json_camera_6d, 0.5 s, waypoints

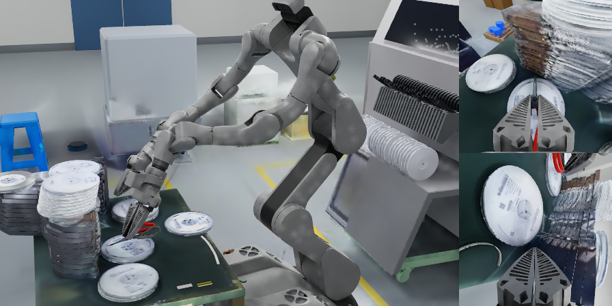R -437 156 2148, -57 75 -34, -33 -59 -73, 0. L -337 270 1824, -41 91 -9, -71 -25 66, 16. Base. Camera 939, 0 -94 -34
{"right": {"position": [-0.437, 0.156, 2.148], "rotation": [0.750, 0.304, -0.587, -0.333, -0.592, -0.734], "gripper": 0.000}, "left": {"position": [-0.337, 0.270, 1.824], "rotation": [-0.580, -0.336, -0.742, -0.706, -0.246, 0.664], "gripper": 0.016}, "base": [0.000, 0.000, 0.000]}

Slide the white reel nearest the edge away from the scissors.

{"right": {"position": [-0.438, 0.156, 2.148], "rotation": [0.751, 0.305, -0.586, -0.333, -0.591, -0.734], "gripper": 0.000}, "left": {"position": [-0.336, 0.286, 1.830], "rotation": [-0.580, -0.333, -0.743, -0.708, -0.245, 0.662], "gripper": 0.000}, "base": [0.000, 0.000, 0.000]}
